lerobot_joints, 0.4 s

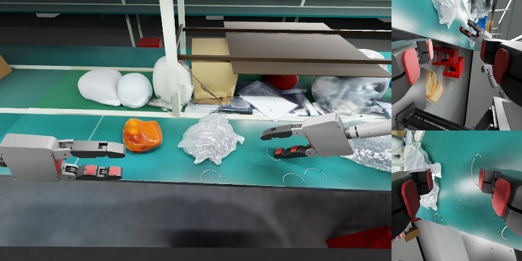R joints 148 -54 47 51 94 -68 -158, 696 -352 61, 37 62 -69, -29 -63 -72, 106. L joints -94 -48 82 -96 -111 86 -16, 494 262 207, 19 -92 -33, 1 -33 94, 106. Torso joints 541. Base. Head 0 46. Camera 137 1 741, 69 0 -72, 1 -100 0
{"right_j1.pos": 148.1, "right_j2.pos": -53.9, "right_j3.pos": 46.9, "right_j4.pos": 51.0, "right_j5.pos": 94.5, "right_j6.pos": -67.7, "right_j7.pos": -157.7, "right_grip.pos": 100, "left_j1.pos": -94.2, "left_j2.pos": -48.1, "left_j3.pos": 81.8, "left_j4.pos": -95.7, "left_j5.pos": -110.8, "left_j6.pos": 86.0, "left_j7.pos": -15.8, "left_grip.pos": 100, "t1.pos": 540.5, "forward.pos": 0.0, "left.pos": 0.0, "turn_left.pos": 0.0, "pan.pos": 0.0, "tilt.pos": 45.8}

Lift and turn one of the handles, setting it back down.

{"right_j1.pos": 139.3, "right_j2.pos": -48.9, "right_j3.pos": 49.0, "right_j4.pos": 67.3, "right_j5.pos": 89.7, "right_j6.pos": -60.9, "right_j7.pos": -145.3, "right_grip.pos": 100, "left_j1.pos": -94.2, "left_j2.pos": -48.1, "left_j3.pos": 81.8, "left_j4.pos": -95.7, "left_j5.pos": -110.8, "left_j6.pos": 86.0, "left_j7.pos": -15.8, "left_grip.pos": 100, "t1.pos": 540.5, "forward.pos": 0.0, "left.pos": 0.0, "turn_left.pos": 0.1, "pan.pos": 0.0, "tilt.pos": 45.8}
